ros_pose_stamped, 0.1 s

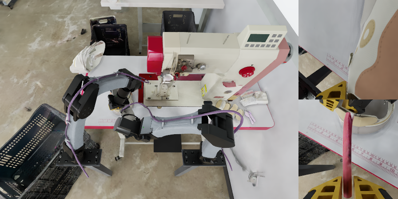R 141 72 95, 50 37 -78, 50 -86 -9, 10. L 250 159 64, -14 45 -88, 35 -81 -47, 10. Camera -157 -19 862, 50 -2 -86, 0 -100 2
right_pose: {position: {x: 0.1410, y: 0.0716, z: 0.0953}, orientation: {x: -0.915, y: -0.234, z: -0.305, w: 0.125}}
right_gripper: {position: 0.0099}
left_pose: {position: {x: 0.2498, y: 0.1590, z: 0.0644}, orientation: {x: -0.952, y: -0.189, z: 0.025, w: 0.240}}
left_gripper: {position: 0.0101}

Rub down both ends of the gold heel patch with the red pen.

right_pose: {position: {x: 0.1370, y: 0.0467, z: 0.0807}, orientation: {x: -0.926, y: -0.237, z: -0.286, w: 0.071}}
right_gripper: {position: 0.0000}
left_pose: {position: {x: 0.2495, y: 0.1587, z: 0.0642}, orientation: {x: -0.952, y: -0.188, z: 0.025, w: 0.240}}
left_gripper: {position: 0.0000}
